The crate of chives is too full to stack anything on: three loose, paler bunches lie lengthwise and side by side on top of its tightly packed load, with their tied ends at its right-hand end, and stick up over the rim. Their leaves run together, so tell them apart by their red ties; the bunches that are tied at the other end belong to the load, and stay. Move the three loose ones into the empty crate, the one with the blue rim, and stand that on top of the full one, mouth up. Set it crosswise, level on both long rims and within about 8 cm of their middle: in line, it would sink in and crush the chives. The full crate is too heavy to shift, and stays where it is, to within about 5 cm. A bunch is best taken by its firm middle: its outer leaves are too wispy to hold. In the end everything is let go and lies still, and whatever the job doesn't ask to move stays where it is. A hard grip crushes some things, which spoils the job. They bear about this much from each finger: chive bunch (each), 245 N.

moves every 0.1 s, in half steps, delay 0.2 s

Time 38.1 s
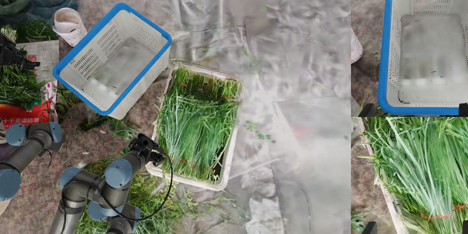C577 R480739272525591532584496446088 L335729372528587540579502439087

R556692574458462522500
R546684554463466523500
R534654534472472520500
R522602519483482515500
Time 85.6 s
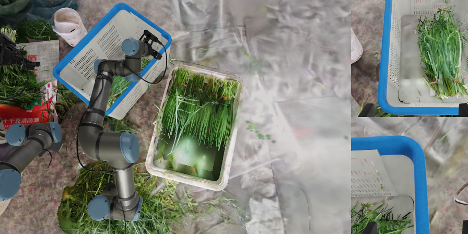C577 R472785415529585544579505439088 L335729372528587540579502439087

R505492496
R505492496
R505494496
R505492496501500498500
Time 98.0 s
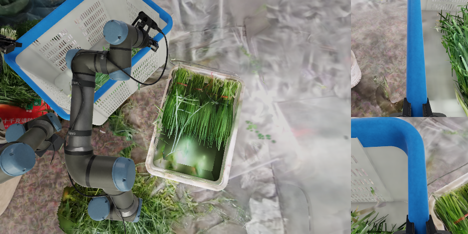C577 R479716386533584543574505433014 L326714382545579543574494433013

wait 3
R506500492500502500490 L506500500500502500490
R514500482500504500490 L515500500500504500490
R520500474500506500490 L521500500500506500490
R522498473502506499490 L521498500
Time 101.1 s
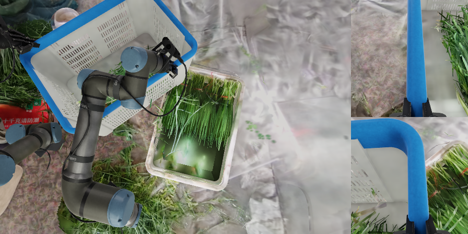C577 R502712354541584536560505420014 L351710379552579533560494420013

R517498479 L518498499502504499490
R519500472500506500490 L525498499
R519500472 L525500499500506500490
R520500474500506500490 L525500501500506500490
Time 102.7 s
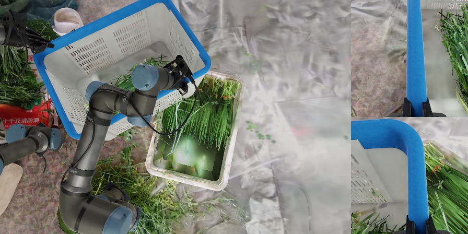C577 R514712336545584530550505413014 L367710379555579526550494414013

R513502480 L519498501
R514500482502504499490 L519498501500504500490
R515500479502504499490 L523498500
R519498472502506499490 L527498499500506500490
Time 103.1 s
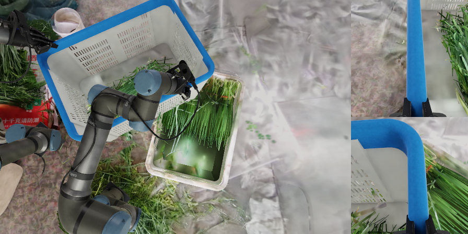C577 R517712332546584529547504412014 L371710379556579525547494412013

R517498472 L527498499
R517500472501506502490 L527498501502506499490
R519502470 L529498500502506499490
R517500470500506500490 L527498501502506499490
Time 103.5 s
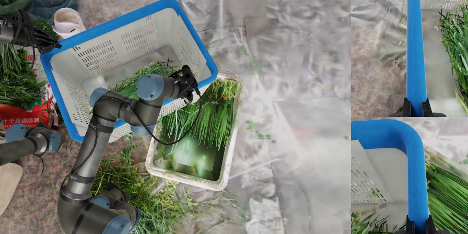C577 R520712327547584528545505411014 L375710378557579523545494411013

R519498470500506500490 L529496498500506500490
R514498482 L521496500
R513502480500504500490 L521496500500504500490
R513500478500504500490 L521500500500504500490
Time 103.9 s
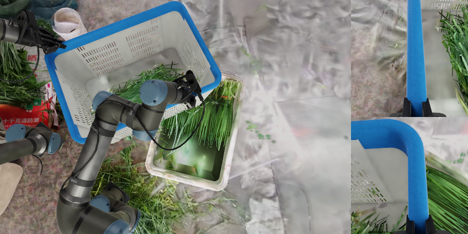C577 R523712322548584526542505409014 L380710378558579521541494409013

R519500470500506500490 L529498500502506499490
R519498472500506500490 L531498500502506499490
R519500470502506499490 L529498500502506499490
R517502470500506500490 L529498498
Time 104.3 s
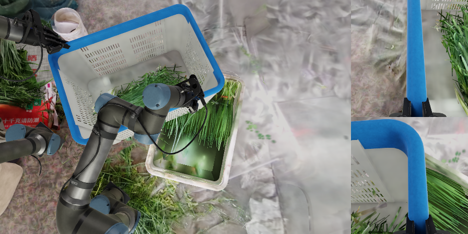C577 R525712318548584525539505408014 L384710378558579519539494408013

R517502470500506500490 L529498498500506500490
R519500472500506500490 L529496500
R513498480 L523496500500506500490
R515500479500504500490 L522498498
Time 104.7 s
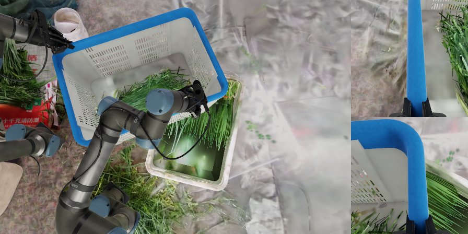C577 R528712312549584523536505407014 L389710378559579518536494407013

R513500478500506500490 L525498499502506499490
R519500470500506500490 L531498498502506499490
R517500470500506500490 L531498500502506499490
R519500470500506500490 L533498499500506500490
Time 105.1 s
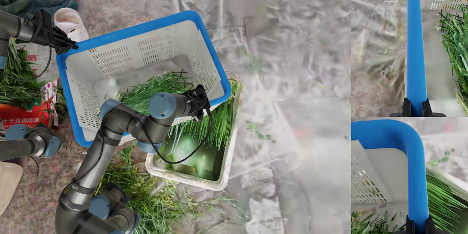C577 R531712308550584522533505406014 L394710378559579516533494406013

R517502470500506500490 L531498500
R517502470500506500490 L531496500500506500490
R517502470500506500490 L531498498500506500490
R513500480 L523496500
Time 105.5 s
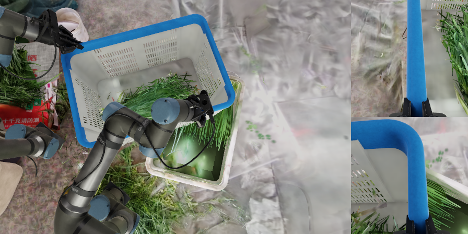C577 R534712303551584520529505405014 L399710377560579514529494405013

R513500478500504500490 L524498497502504499490
R514500475500504500490 L527498499502504499490
R516500469500506500490 L535498499502506499490
R517502470500506500490 L533498499500506500490
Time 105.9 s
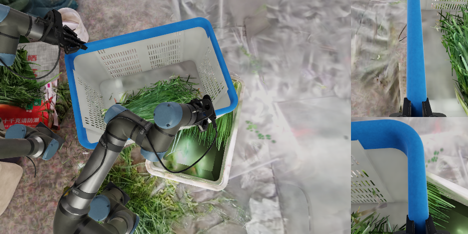C577 R536712299551584518527505404014 L404710377560579512527494404013

R517500470502506499490 L533498499500506500490
R517502470500506500490 L535498499500506500490
R517500470500506500490 L534498497500506500490
R517500470500506500490 L532498497502506499490
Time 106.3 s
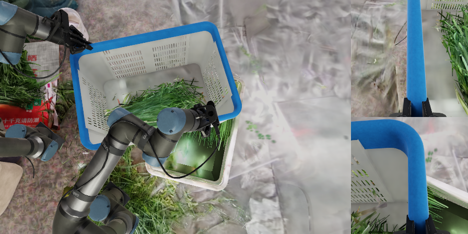C577 R539712293552584517523505403014 L410710377560579509523494403013

R513500480 L522496498
R511500480502506499490 L523496500502504499490
R513500480 L525498501500504500490
R517500470500508500490 L535498499500506500490
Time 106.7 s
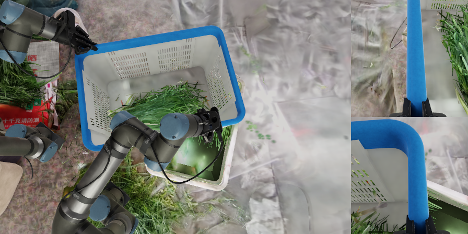C577 R541712289552584515520505402014 L415710376561579508520494402013

R517500472 L534500497500506500490
R515500471500506500490 L534498497500506500490
R515500473500506500490 L532498497500506500490
R515500473500506500490 L532498497
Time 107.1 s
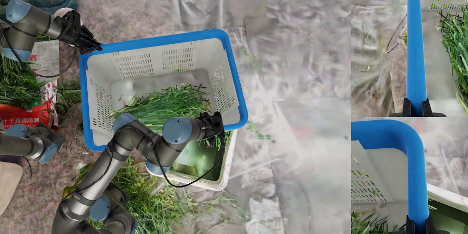C577 R544712284553584513517505402014 L421711376561579506516494401013

R517502472500506500490 L532498497500506500490
R513500480 L524498497
R511500480500504500490 L525498499502506499490
R511500478500506500490 L526500497
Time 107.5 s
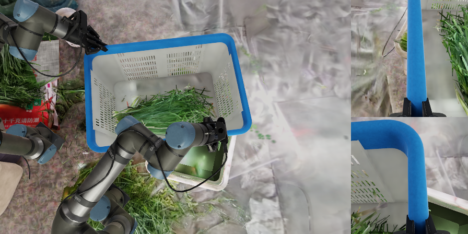C577 R546712279553584511513505401014 L426711375561579503513494401013

R515500473500506500490 L534498497502506499490
R515500473500506500490 L534498497
R513502473500506500490 L534496497500506500490
R513502473500506500490 L534498497500506500490
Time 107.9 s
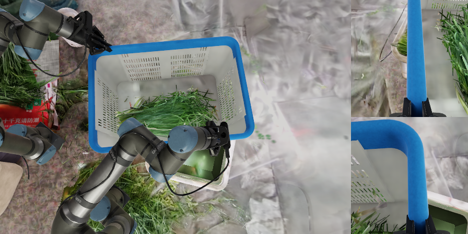C577 R548712275553584510510505401014 L431711374561579502510495401013

R513502473500506500490 L532498497500506500490
R515500473500506500490 L534500495499506498490
R511500480 L524498496
R511500480 L524498497500504500490
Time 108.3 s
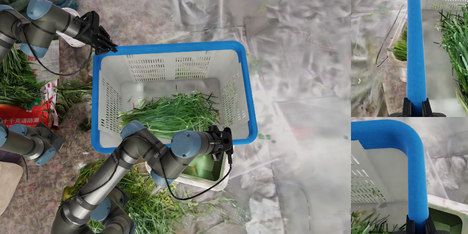C577 R551713271554584508507505400014 L437711374561579500507494400013

R511500480500504500490 L526496497502504499490
R514500475500506500490 L532498497502506499490
R514500475500506500490 L532498497500506500490
R514500475500506500490 L534496497500506500490
